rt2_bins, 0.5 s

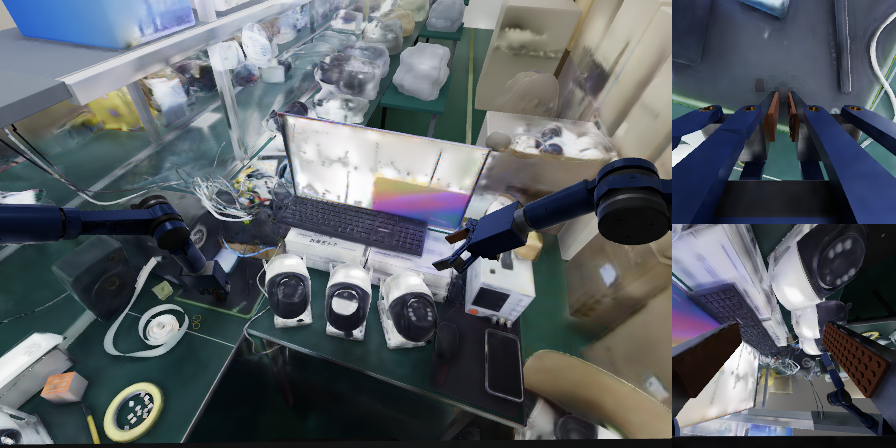R 463 -235 277, 31 49 -82, -85 52 -1, 75. L 524 315 26, 21 0 -98, 2 -100 0, 9. Base. Camera 22 -2 803, 71 -1 -70, -1 -100 0

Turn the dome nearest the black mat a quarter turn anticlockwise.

0 141 181 119 131 127 127 0 123 125 146 126 126 137 116 128 128 127
